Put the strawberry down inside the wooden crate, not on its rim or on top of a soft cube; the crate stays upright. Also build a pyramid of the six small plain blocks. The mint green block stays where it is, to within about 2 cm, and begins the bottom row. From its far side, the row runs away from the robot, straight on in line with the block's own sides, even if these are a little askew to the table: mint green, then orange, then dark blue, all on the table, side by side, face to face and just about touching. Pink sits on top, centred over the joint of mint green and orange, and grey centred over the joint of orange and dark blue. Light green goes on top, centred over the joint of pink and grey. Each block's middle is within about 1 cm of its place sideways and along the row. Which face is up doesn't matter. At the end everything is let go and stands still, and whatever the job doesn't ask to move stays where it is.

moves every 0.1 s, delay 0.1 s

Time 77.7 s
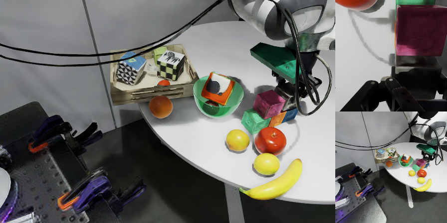C544 R583604376515599506460500592048e472490334

R497506499
R498505500
R499503501
R500501501500500500523
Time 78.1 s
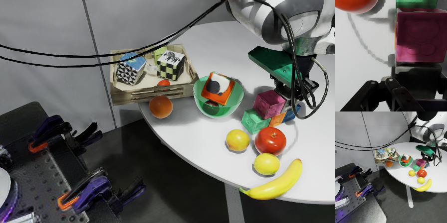C544 R582606376515599506460500592048e472490335

R500501501500500500523
R500501500500500500523
R500501500500500500517
R500500500500500500508
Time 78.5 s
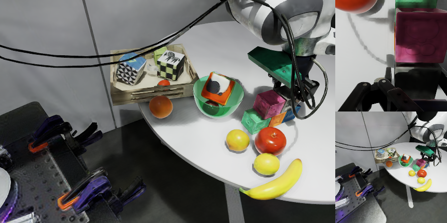C544 R582606376515599506460500592071e472490335

hold
hold
R500487500
R500474500
R494461504500498501500
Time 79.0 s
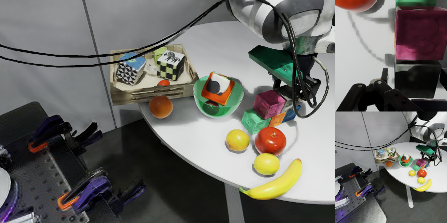C544 R583602376516599507460500592072e471487334

R488460507499495501500
R480474514499492500500
R476486518499490500500
R473495520499490501500
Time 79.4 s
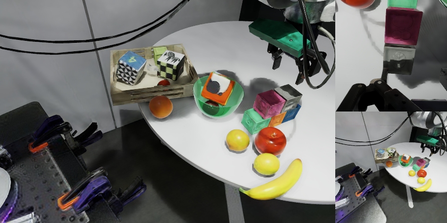C544 R576589382514599507450501587072e466478335

R475495520498490501500
R474496520498490501500
R474498520499490500500
R474500520499490500500
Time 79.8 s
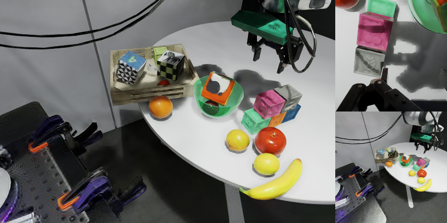C544 R566588392512599507438502578072e462474337

R475500520499490500500
R474499521498489501500
R474499521498489501500
R474499519499490501500
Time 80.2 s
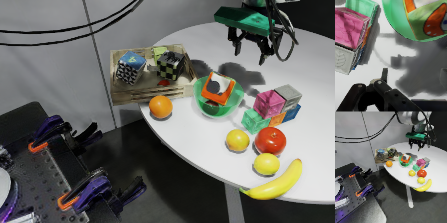C544 R555588401510599507426503568072e459471339

R474499520499490501500
R475499520499490500500
R475499521498490500500
R474499521499490501500
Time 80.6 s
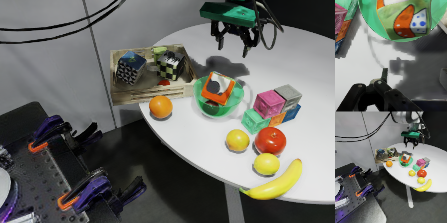C544 R544588410508599506417503556072e455469341

R474499520499489501500
R475499519499489501500
R474499520498490500500
R474499521498490500500
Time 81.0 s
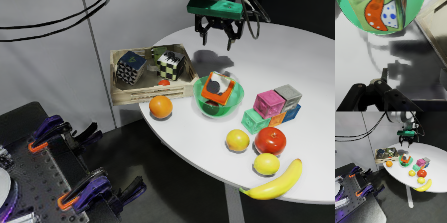C544 R534588420506600506409503542072e452469343

R475499521498490500500
R475499520499490501500
R476499520499490501500
R475499521499489501500
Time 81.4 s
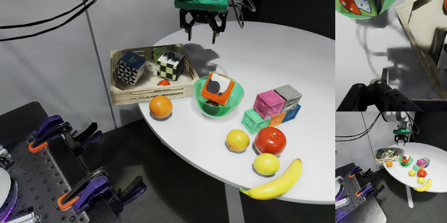C544 R523588429504600505404502528072e450469346

R476499521498489501500
R476500521498490501500
R477500521498490500500
R476500522499490500500
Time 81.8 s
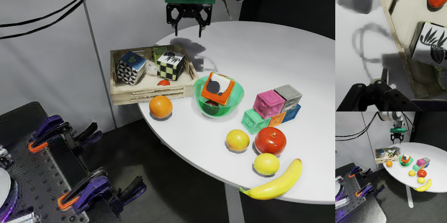C544 R512588438502600503401502513072e447470350

R475500522499490501500
R476501522499489501500
R477501521498490500500
R478502520498491500500
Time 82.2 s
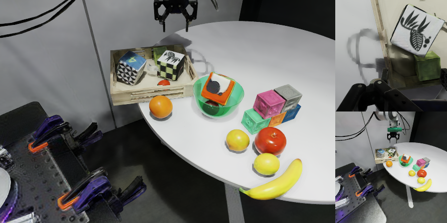C544 R500588448501600501400501496072e445472354

R481503518499492501500
R487503513500493501500
R491504509499495500500
R491503508499496500500
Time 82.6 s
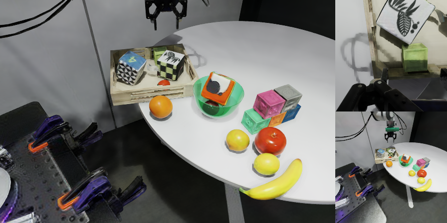C544 R495590453500600500401500488072e444475356

R492503508499496500500
R495503505500497500500
R497502503
R497503503500498500500
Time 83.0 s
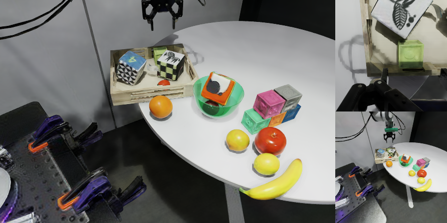C544 R492591456500600500401500484072e443476358

R497505503
R498507503
R498506503
R499503502
